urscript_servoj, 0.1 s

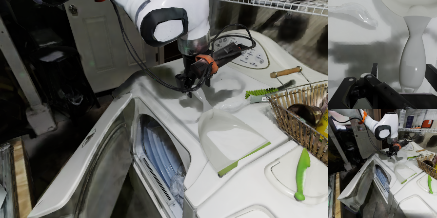R joints -18 24 6 -103 7 140 -102, 699 -127 88, 26 7 -96, -96 8 -25, 70. Camera 285 -541 450, 44 67 -61, 82 -57 -3
servoj([-0.3079, 0.4171, 0.1104, -1.7949, 0.1241, 2.4484, -1.7733])
rq_move(43)

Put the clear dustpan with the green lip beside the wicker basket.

servoj([-0.3106, 0.3540, 0.1055, -1.8077, 0.1248, 2.4068, -1.7652])
rq_move(0)
